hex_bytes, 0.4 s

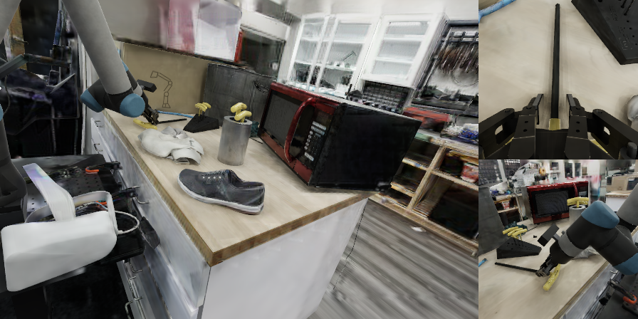R -342 297 1034, 30 75 59, 89 0 -45, 29. Camera 325, 7 37 93, 98 -19 0

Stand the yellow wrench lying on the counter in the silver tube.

7FD8047FC800800800A7F
